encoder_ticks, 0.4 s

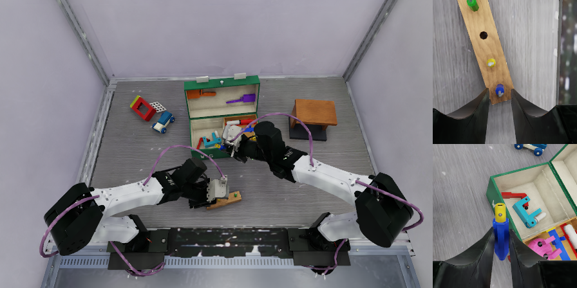R joints 43 78 45 10 -22 -25, 271 6 178, 38 85 -36, 92 -31 25, 16. L joints -52 71 30 -15 23 32, 129 65 47, 0 -64 -77, -100 1 -1, 24. Camera -159 17 955, 50 2 -87, 0 -100 -2
2533,2940,2559,2165,1801,1768,16,1462,2858,2394,1878,2309,2417,24

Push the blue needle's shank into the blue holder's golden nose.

2533,2940,2559,2165,1801,1768,0,1459,2858,2391,1884,2308,2415,0
